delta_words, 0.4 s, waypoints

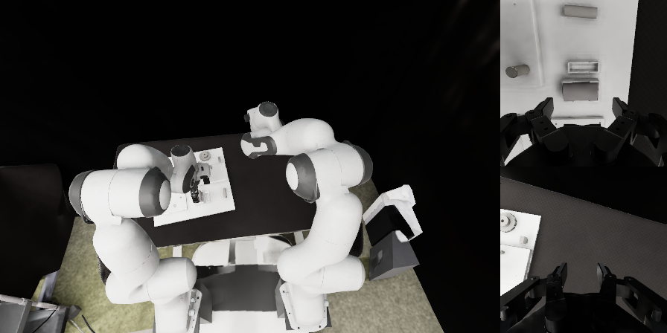R 20 1011 819, -13 94 32, 92 0 39, 44. L -261 1123 592, 0 100 -2, 21 -2 -98, 84. Camera 1194, 0 83 55, 100 1 0

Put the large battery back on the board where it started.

R tipaway 0 open 1 L right 2 down 27 away 5 tipaway 1 ccw 1 open 1
